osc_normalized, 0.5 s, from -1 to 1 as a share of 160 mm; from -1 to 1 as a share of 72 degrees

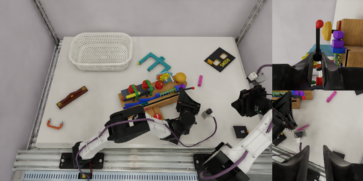R 172 -332 267, 73 32 -60, 39 -92 -2, 29. L 293 -163 130, 96 -29 -1, -2 -5 -100, 16. Camera -182 46 958, 50 1 -86, 1 -100 -1

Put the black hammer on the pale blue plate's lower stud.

[-0.001, 0.003, 0.005, 0.005, -0.002, -0.004, 0.35, 0.108, 0.059, -0.056, 0.008, 0.000, 0.017, 1.00]
